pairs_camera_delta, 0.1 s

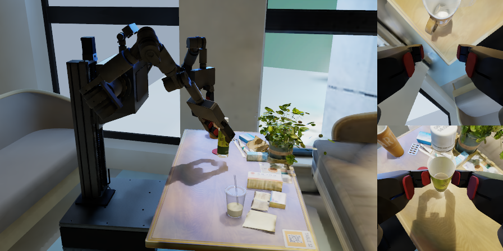R 183 62 1877, 45 61 65, 67 26 -70, 40. L 92 -85 2312, 1 95 32, -78 21 -59, 106. Camera 850, 0 -94 -34

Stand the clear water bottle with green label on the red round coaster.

R: position x=+0 y=-17 z=+51 rotation rx=+0.0 ry=-1.0 rz=-0.2 grip=-3
